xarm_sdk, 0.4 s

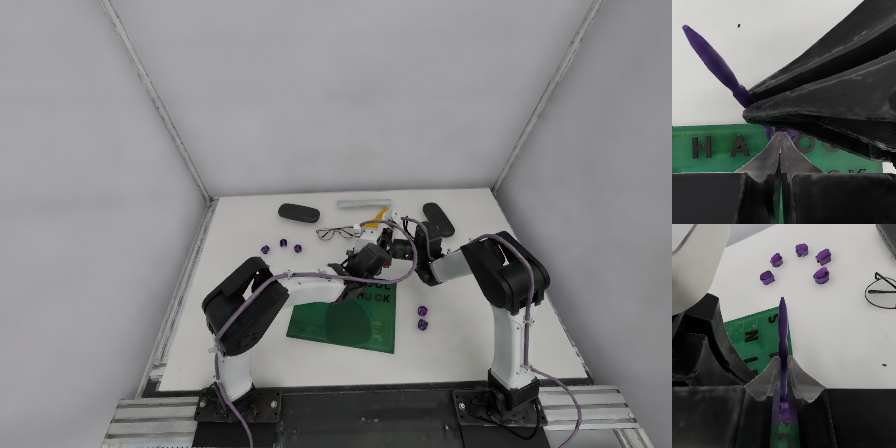R 374 -1 106, 20 98 -6, 93 -21 -30, 6. L 346 -4 67, 78 -16 -61, -18 -98 3, 1. Camera -115 52 825, 64 3 -76, 1 -100 -3
right.set_servo_cartesian([373.7, -0.7, 106.4, -100.6, -72.3, -1.4])
right.set_gripper_position(59)
left.set_servo_cartesian([345.9, -4.3, 67.3, 176.7, -52.4, -7.7])
left.set_gripper_position(9)

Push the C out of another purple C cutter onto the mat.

right.set_servo_cartesian([378.0, -1.7, 121.8, -97.1, -75.0, -5.2])
right.set_gripper_position(0)
left.set_servo_cartesian([335.6, 0.5, 59.6, 179.0, -49.5, -10.5])
left.set_gripper_position(0)
